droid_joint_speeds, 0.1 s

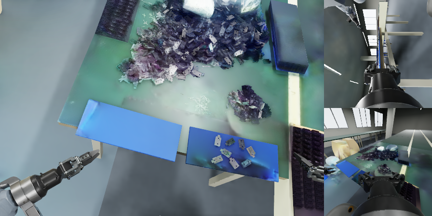R joints -25 -33 -64 139 70 22 9, 304 -345 227, 79 22 -57, 27 -96 1, 103. L joints 50 -38 32 -55 74 -28 -73, 363 227 1, 49 -87 -1, 0 1 -100, 39. Camera 149 198 853, 39 -21 -90, -8 -98 19

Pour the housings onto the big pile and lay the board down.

[0.00, 0.00, 0.00, 0.00, 0.00, 0.00, 0.00, 0.00, 0.03, -0.03, 0.01, -0.20, 0.02, 0.16, 0.18, 0.61]
